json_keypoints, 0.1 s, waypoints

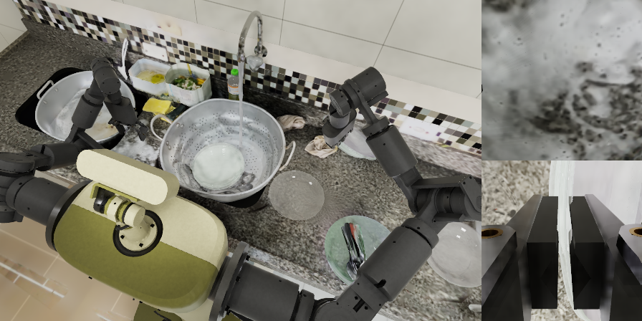R 543 -316 272, 43 -13 -89, 78 -44 44, 5. L 409 414 82, -2 -1 -100, 4 -100 1, 78. Camera -111 -251 1088, 49 20 -85, 38 -92 0
{"right": {"points": [491.8, -299.6, 379.3, 533.6, -310.1, 266.6, 553.0, -321.0, 277.6]}, "left": {"points": [411.1, 415.5, 202.0, 410.5, 365.5, 82.5, 406.8, 463.0, 81.6]}}

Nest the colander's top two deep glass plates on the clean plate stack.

{"right": {"points": [483.5, -509.9, 293.3, 494.4, -562.0, 185.3, 498.0, -578.8, 195.6]}, "left": {"points": [411.1, 415.6, 202.0, 410.6, 365.5, 82.5, 406.7, 463.1, 81.6]}}
